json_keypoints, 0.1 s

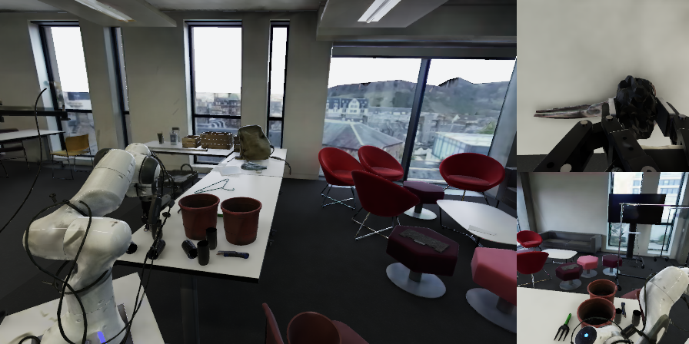R 295 664 22, -1 -1 -100, -70 -72 1, 41. Camera 38 -740 735, 56 78 -28, 82 -57 3
{"arm": {"points": [295.9, 665.3, 142.5, 315.8, 685.9, 22.1, 273.5, 642.6, 22.9]}}

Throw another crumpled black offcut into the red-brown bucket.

{"arm": {"points": [296.4, 664.9, 141.5, 302.8, 672.0, 21.5, 288.6, 657.4, 21.6]}}
